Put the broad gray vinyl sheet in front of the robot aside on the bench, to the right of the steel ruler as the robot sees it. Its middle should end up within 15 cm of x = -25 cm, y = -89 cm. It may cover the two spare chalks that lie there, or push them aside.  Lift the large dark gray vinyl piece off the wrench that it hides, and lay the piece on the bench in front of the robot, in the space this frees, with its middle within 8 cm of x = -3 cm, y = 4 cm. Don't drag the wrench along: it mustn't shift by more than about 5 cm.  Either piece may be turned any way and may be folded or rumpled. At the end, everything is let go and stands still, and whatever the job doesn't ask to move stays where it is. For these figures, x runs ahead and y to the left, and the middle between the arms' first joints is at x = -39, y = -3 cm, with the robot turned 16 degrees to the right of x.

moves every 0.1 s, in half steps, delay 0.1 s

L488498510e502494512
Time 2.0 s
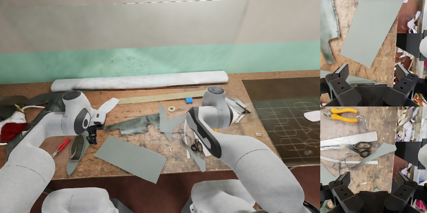C549 R552698368501600498506498400085e557611252 L404695364499600500502500400085e408611247

L453494538499496498500e508480544
L401492573501490496500e509464589
L346498597500486494500e501456630
L309508594499484496500e485464645
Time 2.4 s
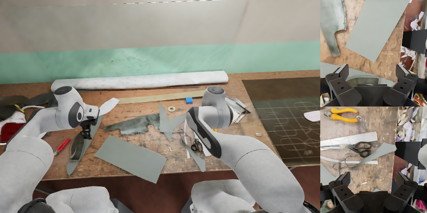C549 R552698368501600498506498400085e557611252 L386694376502600501509501400085e407607260

L290520573498484501500e469478642
L294528546499486503500e459492624
L328528519499488503500e458502593
L393518507499494503500e471504555
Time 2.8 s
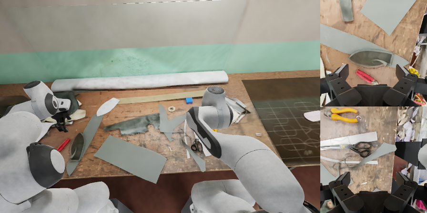C549 R552698368501600498506498400085e557611252 L343700386501600500521500402085e402604283

L466504505e490502520
L505498503
L506498498
hold
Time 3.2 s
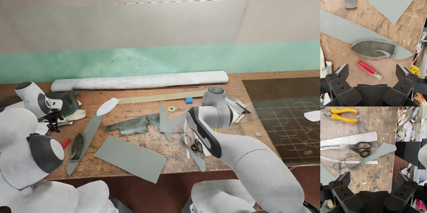C549 R552698368501600498506498400085e557611252 L339701386500600500521500402085e400604288

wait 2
R497500503e501498504
R487502511500502500500e504494513
R471506520500504500500e508488527
R453512532500506500500e514482544
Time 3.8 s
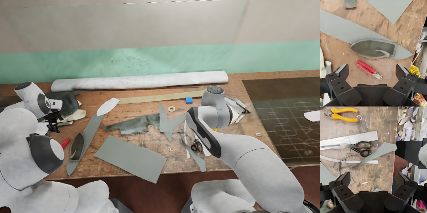C549 R550699370501600498505498400085e558610255 L339701386500600500521500402085e400604288

R439516538501508497500e514478557
R423520543501510497500e510478566
R409524543501512497500e505478576
R396530541502514499500e500478586
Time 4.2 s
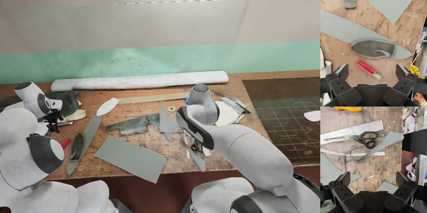C549 R534703378502600499498499400085e560606267 L339701386500600500521500402085e400604288

R382538537502514499500e491482591
R369544529502514499500e480488595
R358552522501514497500e466492599
R349558508502516499500e452500595
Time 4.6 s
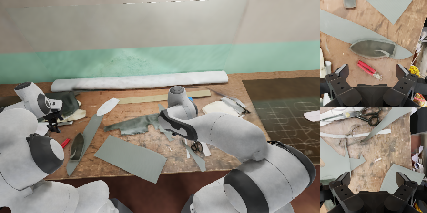C549 R506712383502600500487500401085e555604285 L339701386500600500521500402085e400604288

R345566493502516499500e442506588
R344570478502516499500e432514578
R346574463500516500500e424520570
R350578451501514502500e418526559
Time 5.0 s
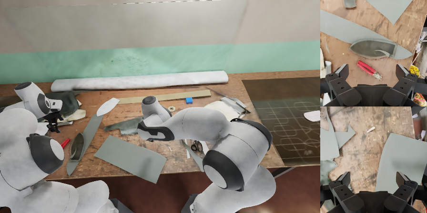C549 R473727378502600500475500403085e542606301 L339701386500600500521500402085e400604288

R361580439501514502500e416530545
R370580428502514499500e413534532
R384576424502514499500e416536520
R401572426501512502500e425536513
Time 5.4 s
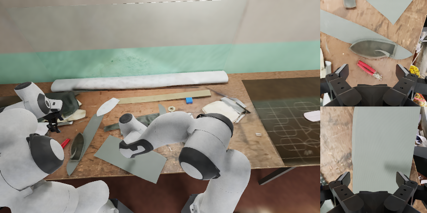C549 R445744361501600500466500406085e525613309 L339701386500600500521500402085e400604288

R419566429501510502500e435534506
R435558433500510500500e444532501
R449546445500508500500e455528497
R465534461e467520496
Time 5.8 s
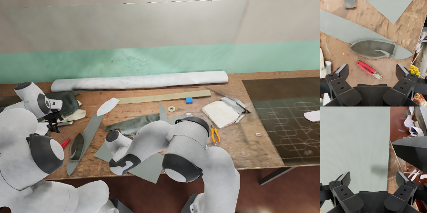C549 R431756346501600499460500409085e514619310 L339701386500600500521500402085e400604288

R481520481e482512497
R494506495e494504500
R499500504
R499500504
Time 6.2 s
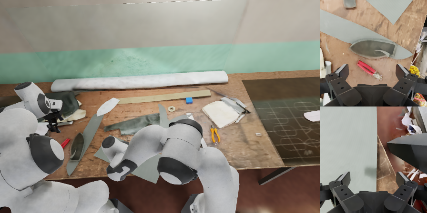C549 R428759344500600500459500409085e510621309 L339701386500600500521500402085e400604288

hold
hold
hold
R500506500500502500460
R500512500500502500460
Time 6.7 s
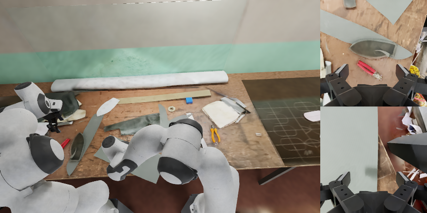C549 R428759344500600500459500409083e510621309 L339701386500600500521500402085e400604288

R498514501500500500460
R497514499500500500465
R497512499500500500473
R498512501501500502482
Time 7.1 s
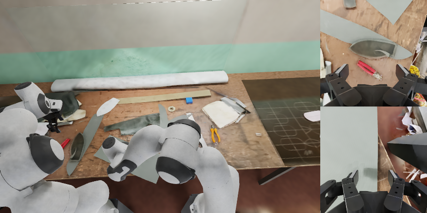C549 R428762344501600499459500409047e509622310 L339701386500600500521500402085e400604288

R498514501501500502491
R500514500
R500512500
R499512503
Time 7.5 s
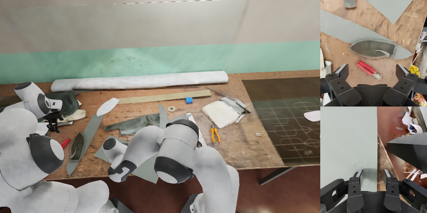C549 R428764343500600499459500409038e508624311 L339701386500600500521500402085e400604288

R501514502
R499514503
R499512503
R500500500
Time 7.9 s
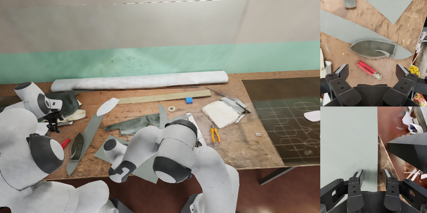C549 R428766344500600499459500409038e507624311 L339701386500600500521500402085e400604288

hold
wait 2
R500498500500500500462
R500494500500500500462
R502494499500500500465
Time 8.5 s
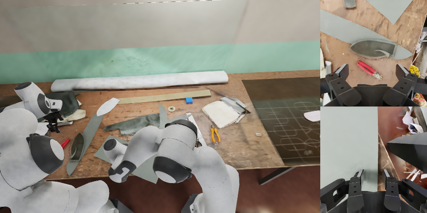C549 R428766344500600500459500409027e507624311 L339701386500600500521500402085e400604288

R501492497500500500474
R502478499500500500483
R503464501499500498490
R506424506499500498491
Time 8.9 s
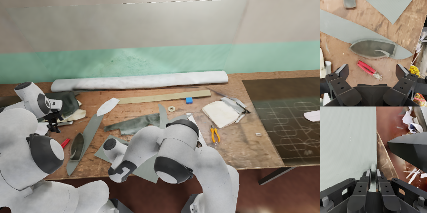C549 R428762344500600500459500409010e510621309 L339701386500600500521500402085e400604288

R508396512500500500491
R513380521
R515386522
R518394530
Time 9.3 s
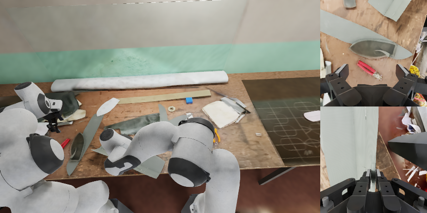C549 R430739348500600501458501409010e521614305 L339701386500600500521500402085e400604288

R517392534
R521392540
R519394540
R518394536
